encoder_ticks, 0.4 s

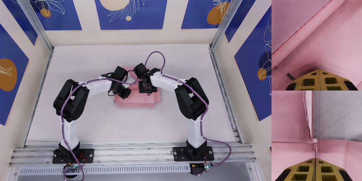R joints 35 115 81 -43 11 36, 366 -86 35, 29 -2 -96, -3 -100 1, 1. L joints -33 114 72 -26 13 8, 352 35 15, 19 -38 -91, -69 -71 15, 0. Camera -179 -11 955, 51 -1 -86, -2 -100 0
2451,3356,2975,1556,2172,2463,1,1677,3345,2872,1756,2194,2141,0

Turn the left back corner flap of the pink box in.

2472,3317,2888,1656,2220,2476,0,1678,3349,2865,1738,2190,2138,0
